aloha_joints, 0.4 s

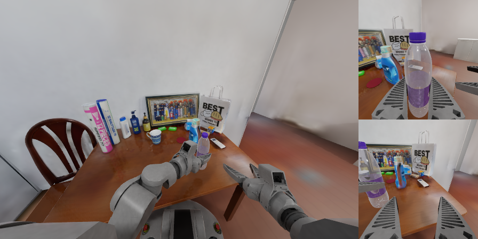R joints -144 5 9 -167 4 -25 6, 207 -268 167, 92 -2 -39, -2 -100 1, 119. L joints 90 10 32 -153 11 61 -17, 285 -113 184, 69 -63 -35, -67 -74 0, 67. Base. Camera -123 24 592, 89 -1 -46, -1 -100 1
[1.563, 0.172, 0.564, -2.665, 0.198, 1.057, -0.300, 0.56, -2.516, 0.089, 0.149, -2.917, 0.065, -0.444, 0.111, 0.99, 0.000, 0.000, 0.000]

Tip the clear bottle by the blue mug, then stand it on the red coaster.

[1.556, 0.164, 0.552, -2.662, 0.197, 1.059, -0.303, 0.47, -2.516, 0.089, 0.149, -2.917, 0.065, -0.444, 0.111, 0.99, 0.000, 0.000, 0.000]
